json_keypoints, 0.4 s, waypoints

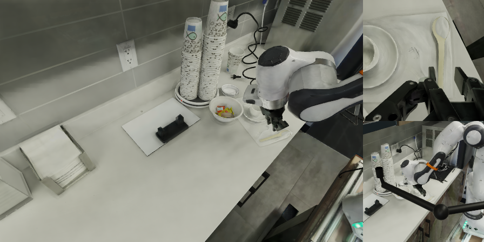R 393 29 90, -15 -40 -91, -94 35 0, 33. Camera 269 607 620, 50 -43 -75, -63 -78 3
{"arm": {"points": [411.7, 76.2, 199.0, 418.0, 19.4, 90.2, 368.8, 37.9, 90.4]}}

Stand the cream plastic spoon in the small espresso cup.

{"arm": {"points": [397.9, 50.8, 138.1, 403.3, -5.9, 29.4, 354.5, 13.0, 29.7]}}
